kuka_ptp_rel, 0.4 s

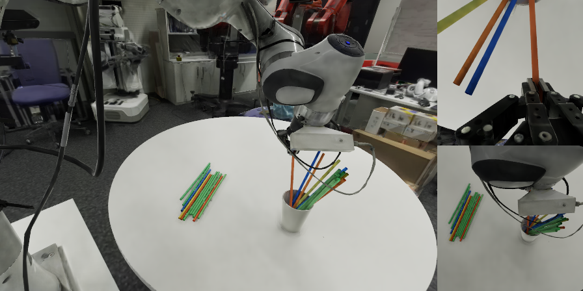R joints -7 29 -14 -100 43 133 -91, 689 -174 214, 32 29 -90, -68 74 0, 7. Camera 132 -418 545, 61 62 -49, 72 -69 2

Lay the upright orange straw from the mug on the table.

PTP_REL {A1 -0.58, A2 -3.37, A3 -0.01, A4 1.22, A5 1.23, A6 -3.30, A7 0.86}
GRIP(0.4)
